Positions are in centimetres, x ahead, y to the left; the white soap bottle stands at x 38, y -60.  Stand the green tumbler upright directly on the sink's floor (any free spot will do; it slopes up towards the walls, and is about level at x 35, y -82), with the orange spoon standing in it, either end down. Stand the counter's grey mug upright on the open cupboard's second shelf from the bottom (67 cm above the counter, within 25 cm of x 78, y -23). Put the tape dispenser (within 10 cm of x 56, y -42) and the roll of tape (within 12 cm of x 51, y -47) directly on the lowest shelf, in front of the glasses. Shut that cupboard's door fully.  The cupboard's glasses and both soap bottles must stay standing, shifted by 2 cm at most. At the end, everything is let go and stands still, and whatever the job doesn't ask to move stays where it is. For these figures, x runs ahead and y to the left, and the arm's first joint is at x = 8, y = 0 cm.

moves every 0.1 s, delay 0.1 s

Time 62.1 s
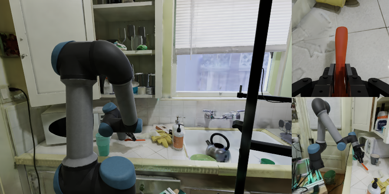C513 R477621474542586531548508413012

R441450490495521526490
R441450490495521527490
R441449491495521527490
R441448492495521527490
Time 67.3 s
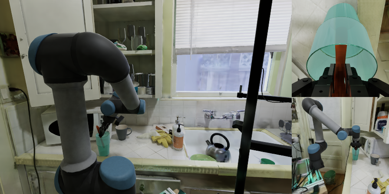C513 R427611466454588509481501402012

R502511498500501500514
R501508498500501500510
R501506498500501500510
R501504498499501500510
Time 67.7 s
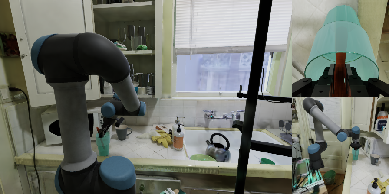C513 R427612466454588510481501402014

R501504498499500500506
R501503498
R501502499
hold
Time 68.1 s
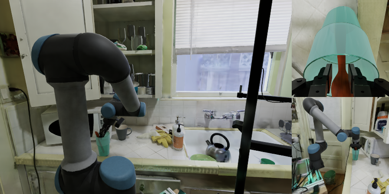C513 R427613466454588509481501402022

hold
hold
hold
hold
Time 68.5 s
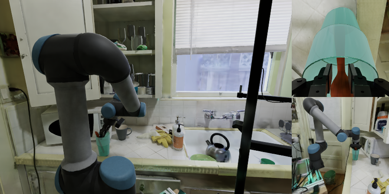C513 R428614465454588509481500402022

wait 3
R509480498
R519462496
R522453486501500500509
R523450478501500500509
R517460477501500500509
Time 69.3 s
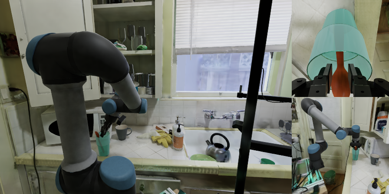C513 R431607464454588509481500402022

R511471480500500500509
R507481484
R504487488
R503491491
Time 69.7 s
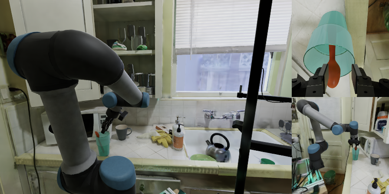C513 R434600459454588509481500402031

R502493492
R501495493
R501496493
R501497493
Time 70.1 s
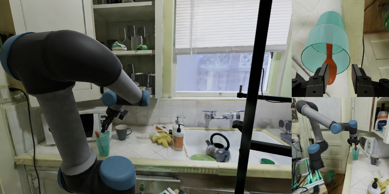C513 R435598457454588509481500402031

R501498494
R500498494
R500498495
R500499495
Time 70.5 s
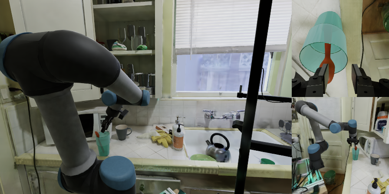C513 R435597456454588509481500402031

R500499495
R500499495
R501499495
R501499495
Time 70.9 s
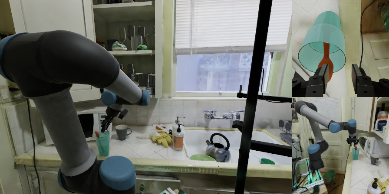C513 R435596455454588509481500402031

R501499494
R500499494
R500499494
R500499495
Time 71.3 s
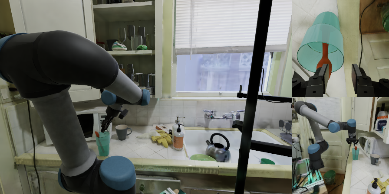C513 R436596454454588509481500402031

R500500496
R500500497
R500501498
R500501498
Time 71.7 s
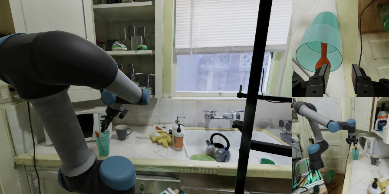C513 R436595454454588509481500402031

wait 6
R497505501
R495511502
R492516503
R490519503
R489521503
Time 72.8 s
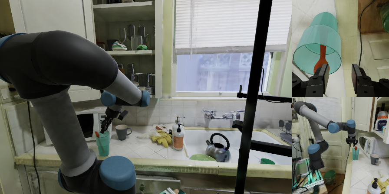C513 R435597453454588509481500402031

R489520502
R488521502
R488521502
R488522503
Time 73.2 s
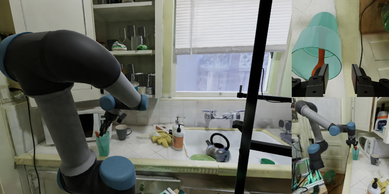C513 R432603454454588509481500402031

R487522503
R487522503
R488521503
R489519502
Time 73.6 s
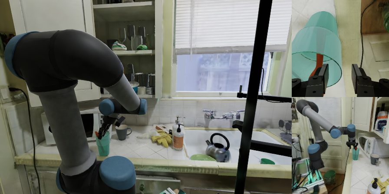C513 R430607455454589509481500402031

R490517502
R492513501
R493511501
R494507501
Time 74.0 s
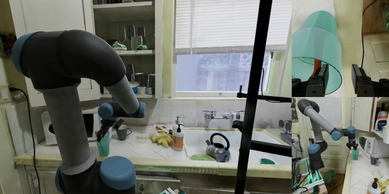C513 R428612455454589509481500402031

R495505501
R496503501500500500469
R497502500500500500469
R498502500500500500469
